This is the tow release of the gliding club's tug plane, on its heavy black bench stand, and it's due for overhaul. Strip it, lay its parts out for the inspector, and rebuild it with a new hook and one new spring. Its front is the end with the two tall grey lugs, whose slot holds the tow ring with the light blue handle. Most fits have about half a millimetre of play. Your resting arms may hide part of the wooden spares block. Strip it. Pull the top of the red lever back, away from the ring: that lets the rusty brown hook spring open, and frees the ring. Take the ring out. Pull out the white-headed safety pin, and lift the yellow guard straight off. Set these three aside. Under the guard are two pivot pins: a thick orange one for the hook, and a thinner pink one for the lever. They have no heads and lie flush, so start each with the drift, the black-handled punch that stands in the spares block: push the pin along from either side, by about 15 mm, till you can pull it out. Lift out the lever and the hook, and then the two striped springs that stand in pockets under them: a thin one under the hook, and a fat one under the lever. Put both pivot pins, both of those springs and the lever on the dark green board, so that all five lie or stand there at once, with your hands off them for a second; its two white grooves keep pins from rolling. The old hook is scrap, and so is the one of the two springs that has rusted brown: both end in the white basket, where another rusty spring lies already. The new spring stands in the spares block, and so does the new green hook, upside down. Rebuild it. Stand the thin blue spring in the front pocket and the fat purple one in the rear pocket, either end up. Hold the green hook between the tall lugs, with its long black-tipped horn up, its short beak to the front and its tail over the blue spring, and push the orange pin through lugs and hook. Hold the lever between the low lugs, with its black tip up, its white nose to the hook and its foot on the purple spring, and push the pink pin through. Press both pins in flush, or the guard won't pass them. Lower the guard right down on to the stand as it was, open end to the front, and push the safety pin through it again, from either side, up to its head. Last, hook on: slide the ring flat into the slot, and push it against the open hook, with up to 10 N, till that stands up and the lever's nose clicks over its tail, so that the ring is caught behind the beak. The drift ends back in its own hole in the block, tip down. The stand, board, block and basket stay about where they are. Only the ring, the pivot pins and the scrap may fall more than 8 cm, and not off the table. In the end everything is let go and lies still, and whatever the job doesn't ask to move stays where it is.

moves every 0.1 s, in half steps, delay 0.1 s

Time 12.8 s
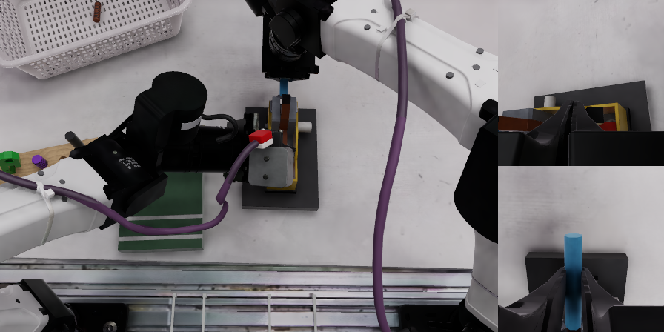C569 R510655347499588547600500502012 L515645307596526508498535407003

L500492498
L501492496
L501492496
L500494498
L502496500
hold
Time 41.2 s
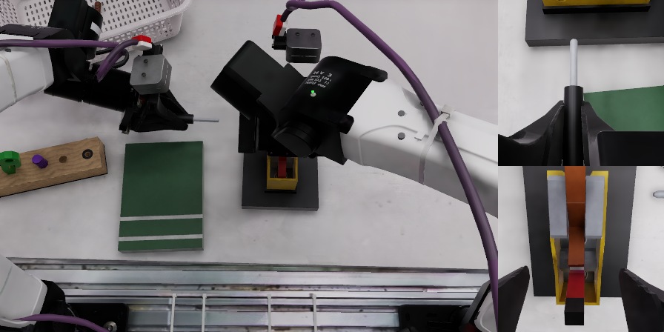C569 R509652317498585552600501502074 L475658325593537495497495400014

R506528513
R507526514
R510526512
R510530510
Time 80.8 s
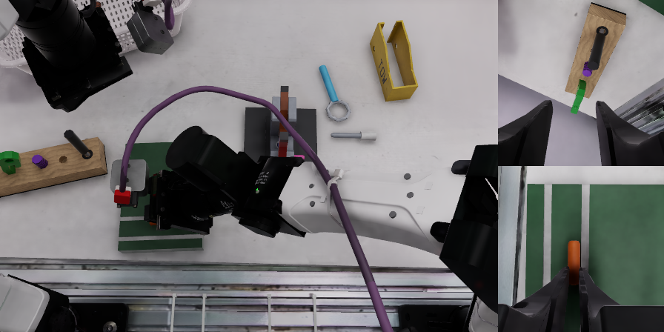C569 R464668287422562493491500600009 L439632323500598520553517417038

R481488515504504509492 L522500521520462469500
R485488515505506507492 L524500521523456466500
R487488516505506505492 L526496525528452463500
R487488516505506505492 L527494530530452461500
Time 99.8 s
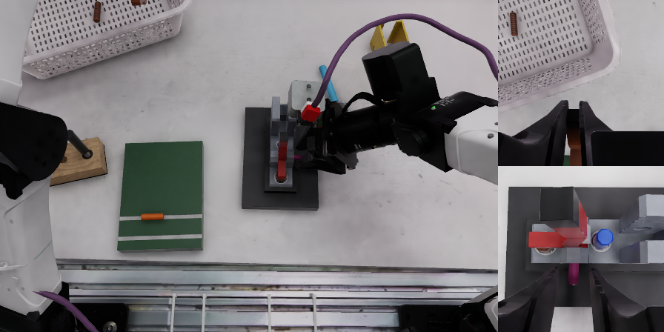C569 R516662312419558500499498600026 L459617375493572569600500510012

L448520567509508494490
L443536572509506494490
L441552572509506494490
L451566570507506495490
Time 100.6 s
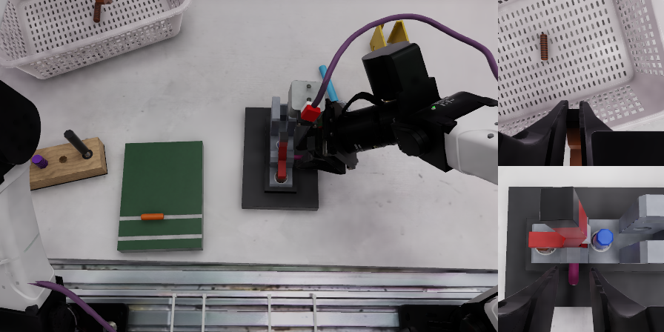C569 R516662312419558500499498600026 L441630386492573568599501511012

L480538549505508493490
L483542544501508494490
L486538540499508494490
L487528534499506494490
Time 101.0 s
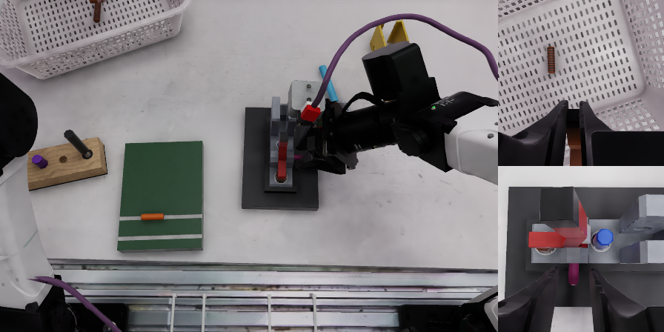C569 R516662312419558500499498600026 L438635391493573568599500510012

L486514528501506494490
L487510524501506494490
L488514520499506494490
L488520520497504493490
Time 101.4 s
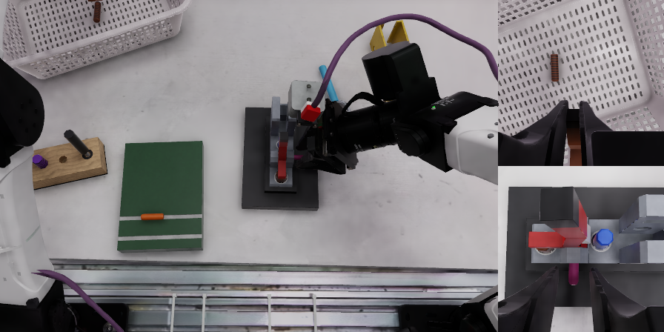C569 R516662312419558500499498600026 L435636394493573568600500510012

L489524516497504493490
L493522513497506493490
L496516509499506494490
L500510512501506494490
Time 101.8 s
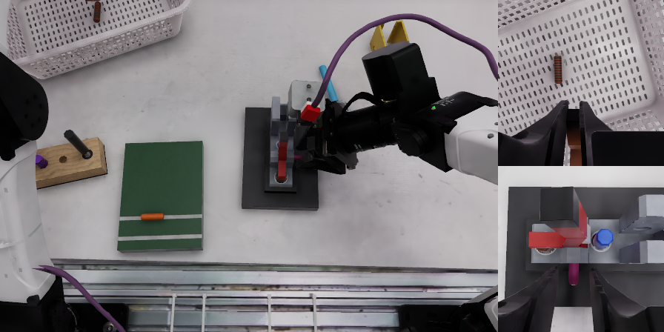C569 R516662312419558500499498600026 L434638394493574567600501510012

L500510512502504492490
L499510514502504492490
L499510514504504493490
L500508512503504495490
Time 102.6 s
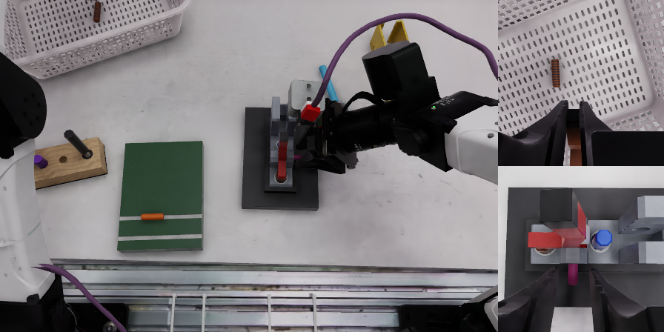C569 R516662312419558500499497600026 L434638396497574567600497508012

L500506500
hold
L500494500
L500494500
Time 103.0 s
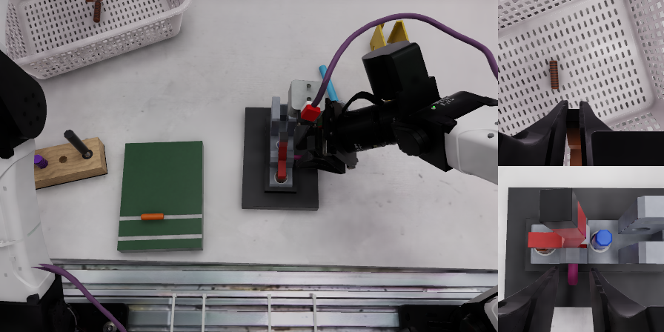C569 R516662312419558500499497600026 L434640396497574567600497507012

L500496498
L500496498
L500496498
L500496498
L500496498
L500496498
R500500500500500500474 L500514502
R500500500500500500474 L499530504
R500500500500500500485 L499544506
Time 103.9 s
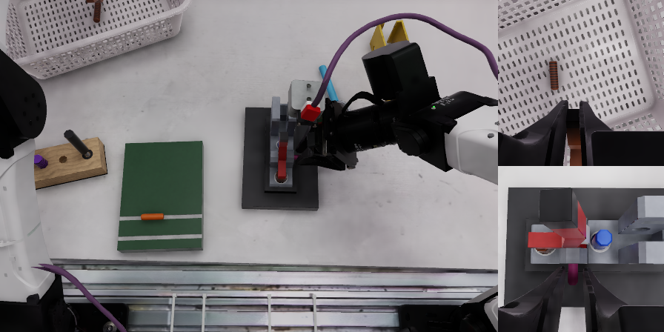C569 R516662312419558500499498600011 L434642396497575566600497507012

R500500502500500500494 L500530512
R500500502500500500494 L500510520513500498490
R500500500500500500494 L501498525516500499490
R514500501 L501498525516500499490
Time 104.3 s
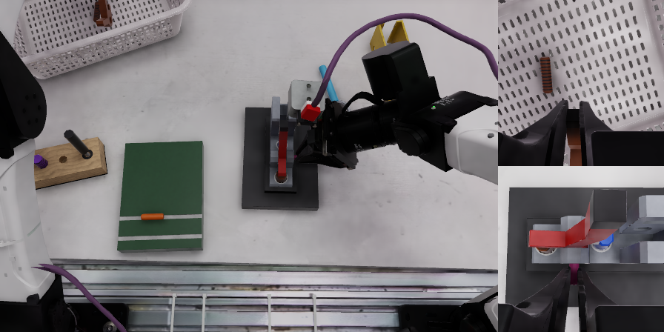C569 R516662312419558500499498600007 L434656395497579562600498508012

R530500504 L500506520515500499490
R540500502 L498490518515500499490
R549500498 L499474516514500501490
R550490494 L499458514514500501527
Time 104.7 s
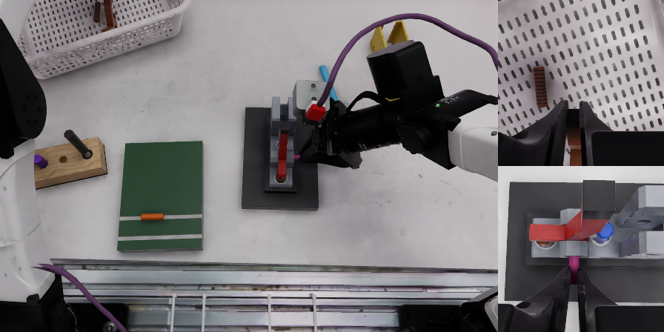C569 R518662312418558499498498600007 L434662397497578562600498507012

R549480491 L498456512512500500527
R524458472503498496494 L498458508510500500524
R497440453501494496494 L499460504508500500500
R491448455499494496494 L499462504508500500500
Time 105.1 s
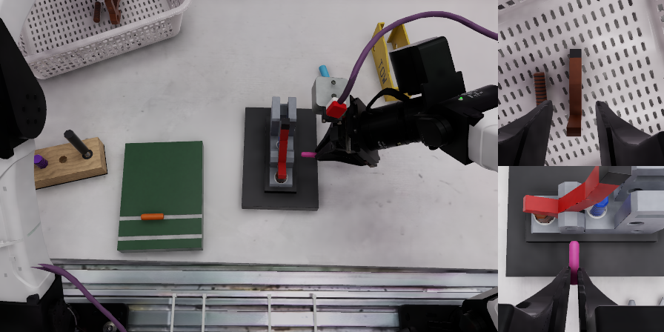C569 R523659312419558501499497600007 L434661398497577564600498507038

R475456452497496493494 L499470504506500499500
R467470449492500490494 L499484504
R455470440488500487494
R468474455492504490494 L498506502
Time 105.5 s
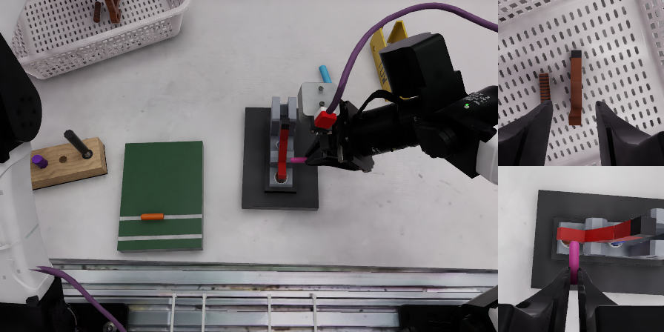C569 R517651305419559497492494599007 L434656398497574567600497507038

R464476466493508493494 L499484496
R457488469493510493494 L498460489
R440490466495508493494 L499440484
R449488478498508498494 L498454481
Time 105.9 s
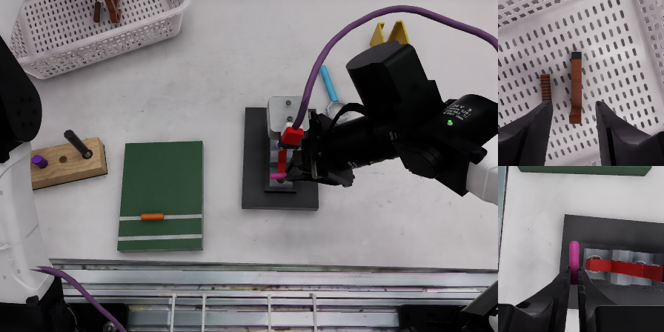C569 R509648298422562494489496599007 L434653399497573568600497507038

R444500493498510500494 L501452474
R439514500498512500494 L502450468494500501500
R421522497500510502494 L505436466494500501500
R436514495502508502494 L506448471
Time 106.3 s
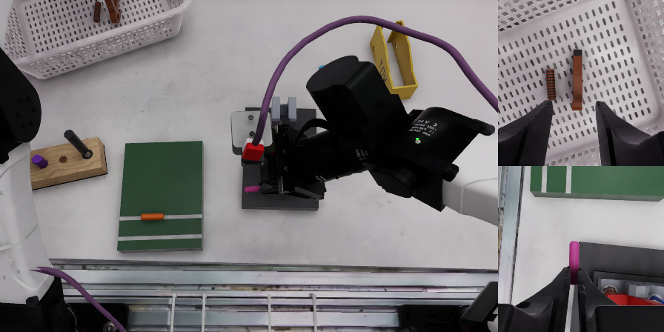C569 R500648293423563493489497599007 L434645398497573569600497507038

R436514504503510507494 L506446469
R431516511502512509494 L503454466492500500500
R417526508502510511494 L503448464490500500500
R430522504502508509494 L504468470490500500500
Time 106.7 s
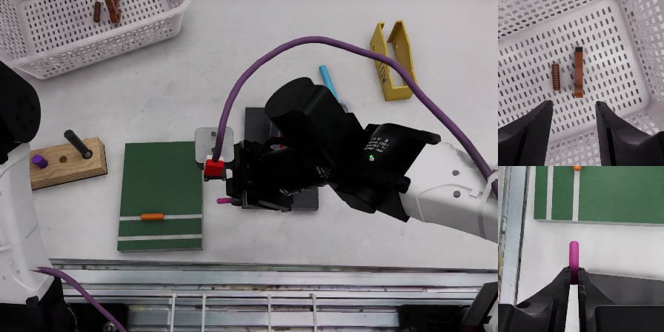C569 R490653291423563492489498599007 L434632396497570571600496507038

R437522508502510509494 L505516476484500501500
R444514513504510511494 L505574476471500500500
R444516513504510513494 L505590483469500502500
R451518511502508511494 L506578491475500501500
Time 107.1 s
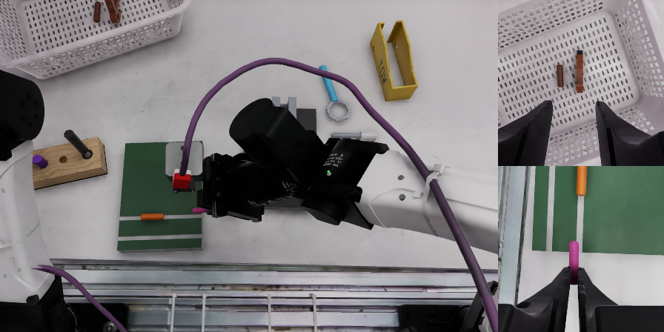C569 R482659289422562492489499599007 L434621393497567574600496507038

R463508511502508509494 L505570495480500500500
R473506513502506509494 L505560497484500501500
R479506512502506509494 L504548499486500499500
R482508511503506507494 L506536499490500500500
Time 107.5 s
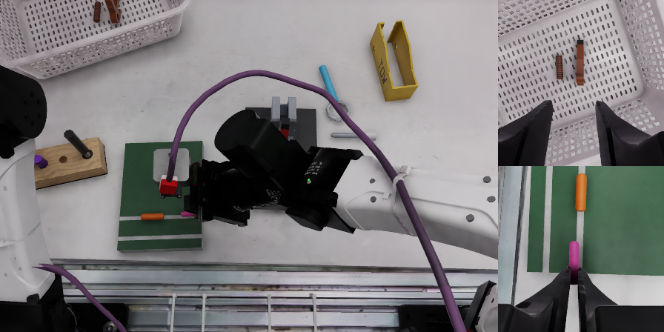C569 R477663289421561493490498599007 L434627392497572570600497507038

R484512509503506507494 L504520501494500501500
R487516506501506504494 L505502497
R491518506501506504494 L502484498
R493522505 L500480500
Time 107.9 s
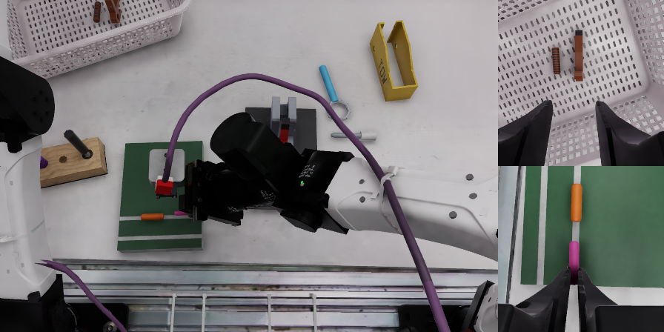C569 R475664290419559494490497599007 L434632392497575566600497507038

R497518504 L498490502
R502514502
R504512501
R506512501
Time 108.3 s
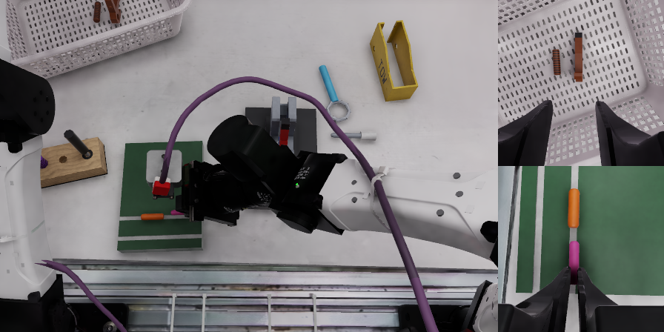C569 R473665290419558494491497600007 L434630392497574567600497507038

R508512502
R508514502 L500506502
R508514500 L500506500
R508512500 L500504500
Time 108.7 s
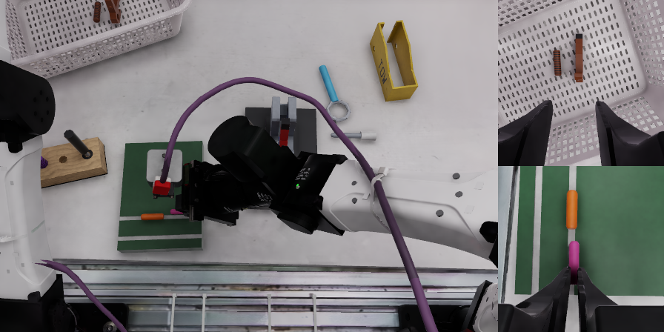C569 R473665290418558495492496600007 L434630392497574567600498507038

R504508499
hold
hold
hold
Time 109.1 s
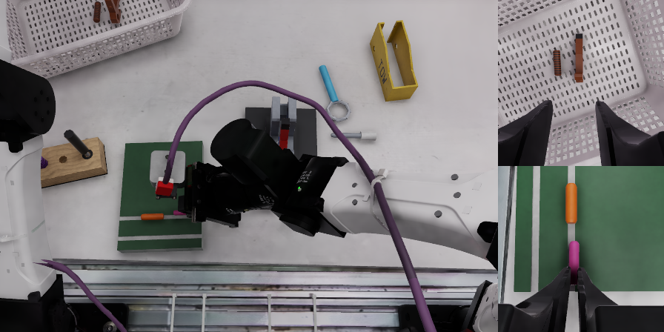C569 R474667290419558496493497600007 L434630392497574567600498507038

hold
R500508498
R499514496500496498494
R499514496
R499508496
hold
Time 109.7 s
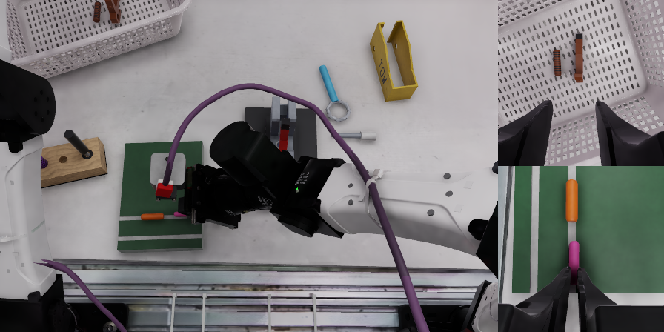C569 R474668290419558496493497600007 L434630392497574567600498507038

hold
R500502498500498500520
R500502498500498500520
R500502498500498500518
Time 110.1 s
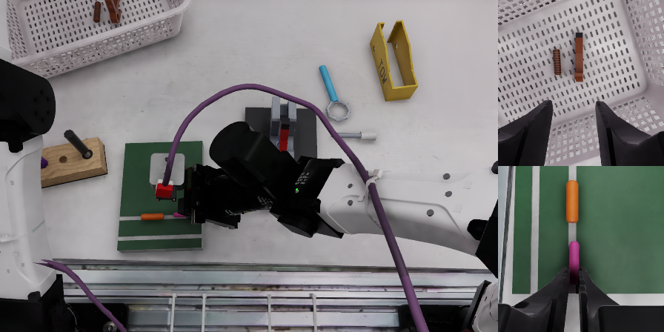C569 R474668290419558496493497600016 L434631392497574567600498507038

hold
hold
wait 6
R508486502 L522500482498500500500
R515470505500502498500 L545502460494502499500
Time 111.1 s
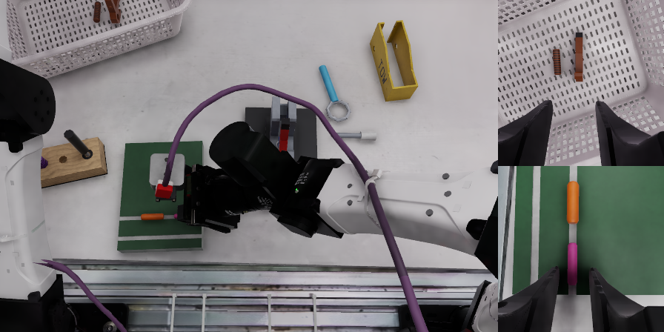C569 R474668290419558495492497600026 L434632392497575566600498507038

R523454507500504498500 L565494442494502499500
R521456506 L554452466511502498500
R530446512500508500500 L553436472517500497500
R541446520500514500500 L547448469511498498500
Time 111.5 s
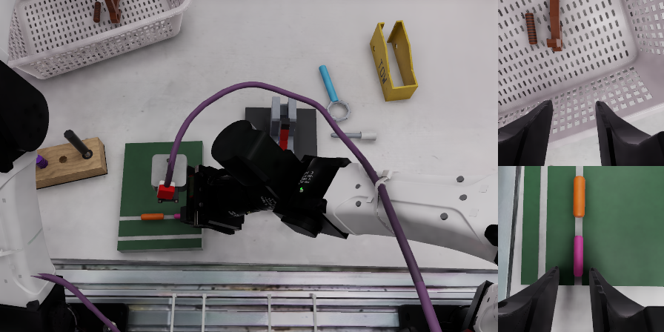C569 R476666289420560495492498600026 L444637383498581558600499505038

R554444525500518500500 L553472449502496498500
R545454521500516500500 L542478462
R555462523500520498500 L548482452498498498500
R566470527499524496500 L548474454500498498500
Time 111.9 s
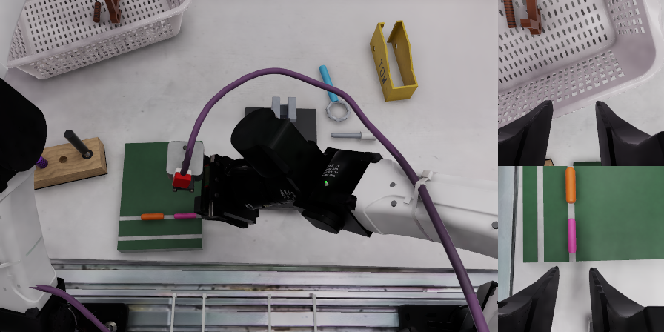C569 R481660291419559498496497600026 L452636376499582558600498505038

R587474534497530493500 L554476442498498500500
R567472532497528495500 L542474451
R567470534499528496500 L545474446498498500500
R571474531497530493500 L542480441496496499500
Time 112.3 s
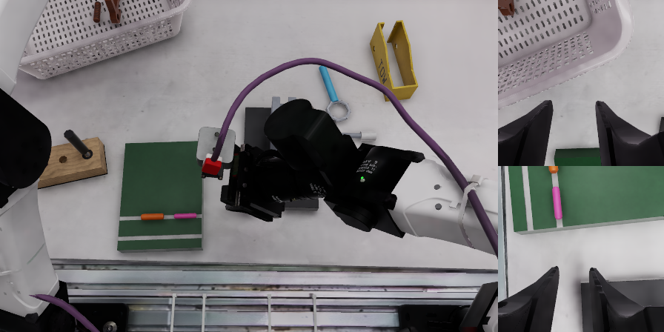C569 R490657294420560505504497600026 L461635370500583556600498503038

R591480534496534491500 L549486430492496500500
R572478529495530493500 L536486442492498500500
R572476527497530495500 L540484441492498500500
R577482525495530493500 L539486436492496500500
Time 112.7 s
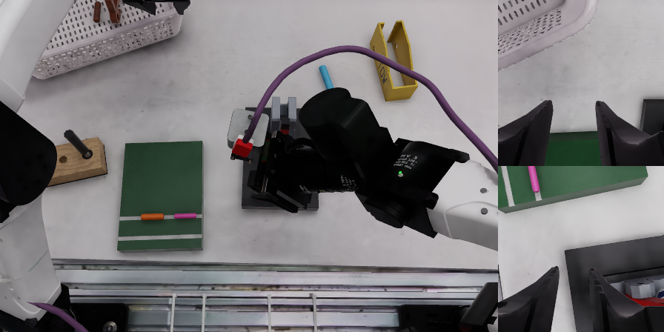C569 R500654298422562513515497599026 L470636363501585553600497503038

R594484531494534491500 L547486426491496502500
R574482527495530493500 L535484438494498501500
R573482523495528493500 L539482436492498500500
R578486520495528493500 L535484438492496500500
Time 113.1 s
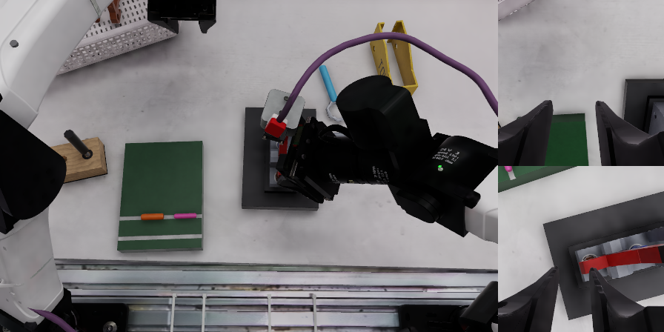C569 R509651301425563521526498597026 L479636354501587550600497502038

R595486525494534491500 L543488429489496502500
R576486519495528493500 L534486442491496502500
R574486517495526493500 L537484438491498502500
R576488517495526493500 L536484440491496502500
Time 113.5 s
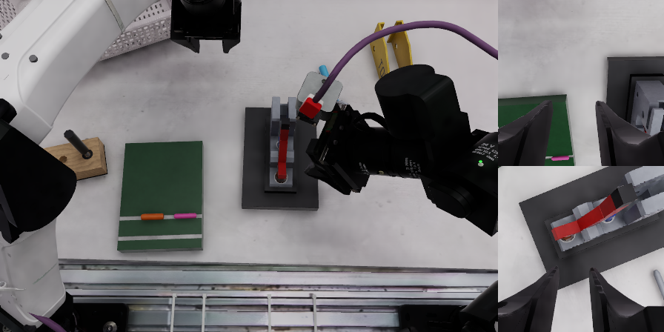C569 R519649305430565529537499593026 L487637346502589546600497501038

R593484525496532491500 L546482434491496502500
R572482516497524493500 L536482450494496501500
R571480514499522494500 L539490447491496502500
R574478517499522494500 L537500446489496504500
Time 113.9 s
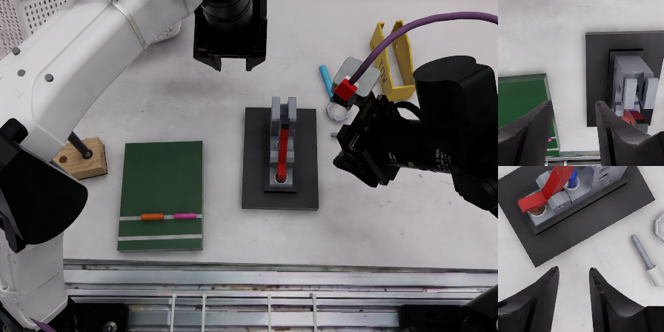C569 R530648308436567536549500587026 L495635337503590543600496501038

R589470526500526492500 L547504438487496506500
R566468519501520494500 L536508450489498506500
R560462516501518496500 L536514450486498507500
R556460515503516496500 L527516456486496507500
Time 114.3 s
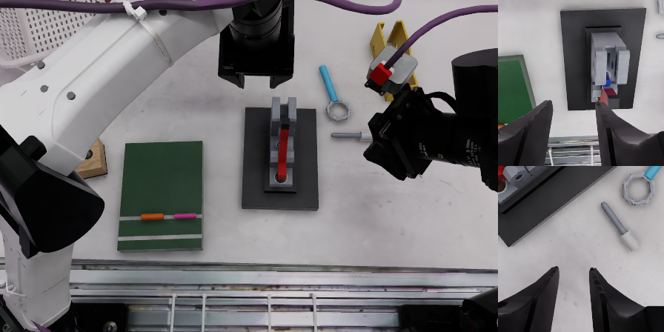C569 R541648311443571542559500581026 L503634330504591540600495500038

R564460519503518496500 L529514457489496506500
R559458520505518497500 L529514457489498506500
R540462512504510499500 L520512463489498506500
R523466507504506501500 L515516474491498506500
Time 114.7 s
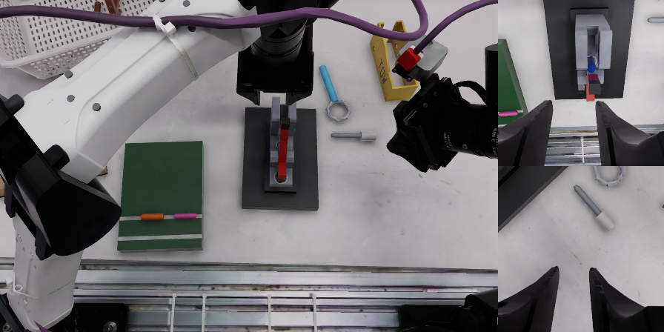C569 R550646314449573546566499575026 L508635324503593538600496501038

R510470502 L508520481491498506500
R504470501 L508522481491498506500
R504470503506502501500 L508522481491500504500
R503470505506502501500 L508524481491500504500
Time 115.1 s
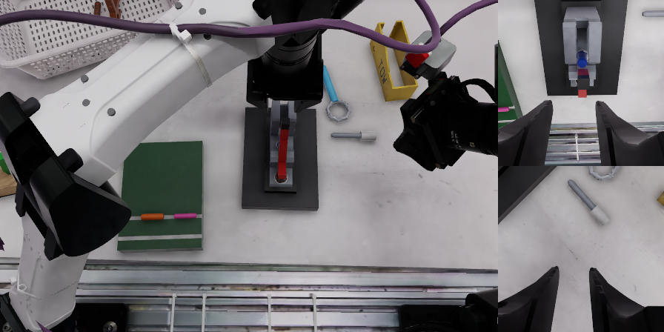C569 R551646314450573546567499574026 L511637322503593536600496502038

R503470505506502501500 L507526483491500504500
R503472505506502501500 L509528484491500504500
R504482503 L509526484491500504500
R504494501 L507524487493500505500
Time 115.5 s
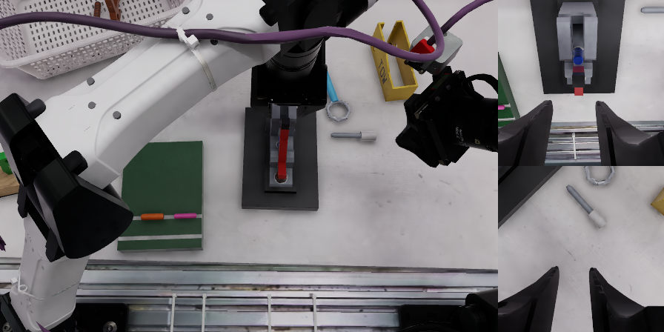C569 R551643315449571548567498574026 L512638321502593536600496503038

L502524488493502505500
L500522492493502505500
L500520492493502505500
L499514494493502505500
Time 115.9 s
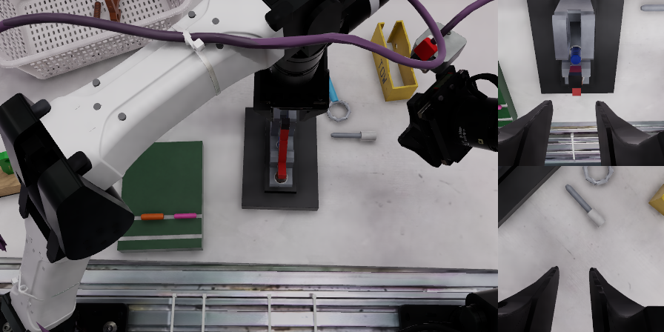C569 R552642314450572548568498574026 L512639320502594535600497503038

L500514492493502505500
L500512492493502505500
L497508493495502503500
L497498493
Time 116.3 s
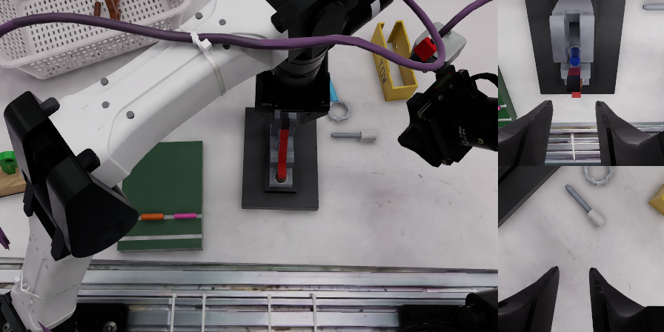C569 R552642314450572548568498574026 L513641320501594533600498503038

L499492496
L498492498
L498492500
L500494502
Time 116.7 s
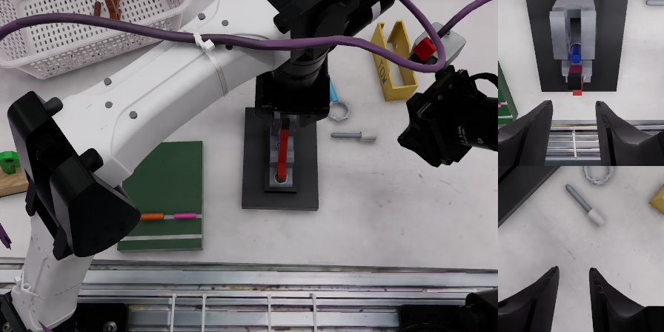C569 R552642314450572548568498574026 L513641319500595532600499502038

L500496502
L500496502
hold
hold
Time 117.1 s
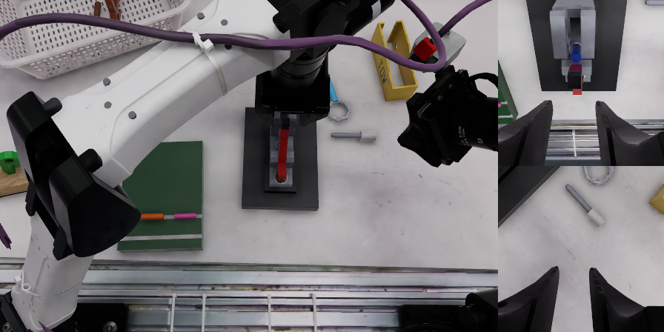C569 R552642314450572548568498574026 L513641319500595532600499502038

hold
L499514506
L498526510500498500500
L498532512
L498532512
L502528513
L502524513
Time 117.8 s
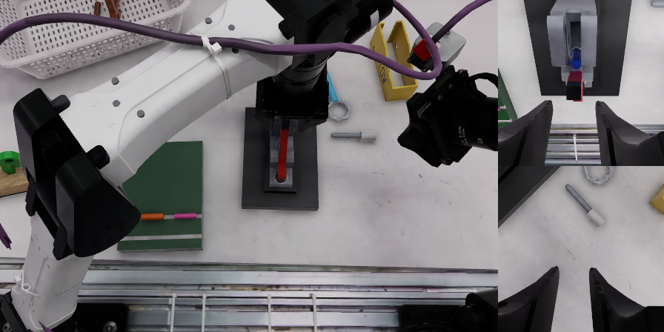C569 R552642314450572548568498574026 L513646319499595531600500502038

L502514513
L500512512503498495500
L498514512
L496516511
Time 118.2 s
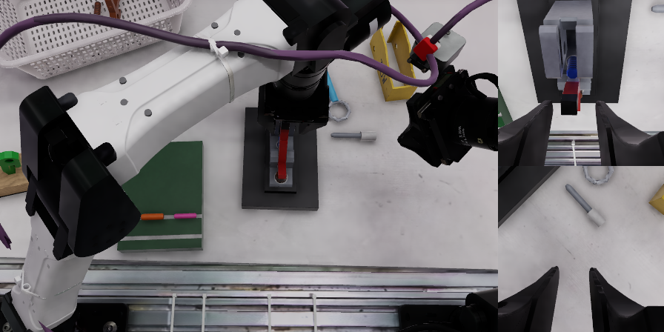C569 R552642314450572548568498574026 L513649320499595531600500502038

L495510513
L496504511503498495500
L496498509503498495500
L496494507
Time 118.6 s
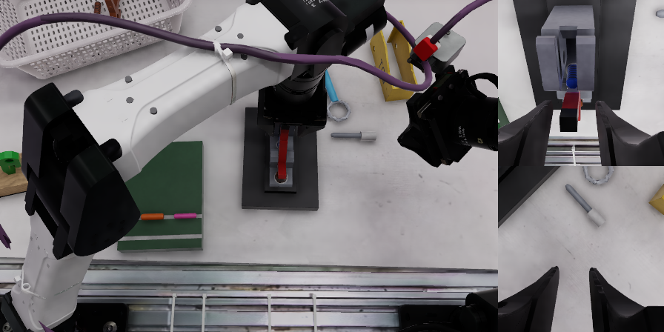C569 R552642314450572548568498574026 L513652321499595531600500502038

L495492507
L495492507
L493492505
L495490505
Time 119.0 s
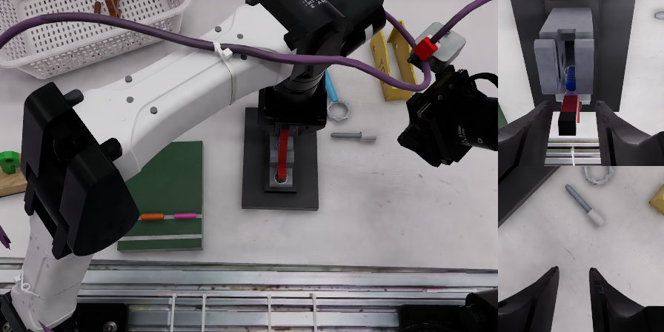C569 R552642314450572548568498574026 L513653321499595531600500502038

L497488504
L502490502
hold
hold
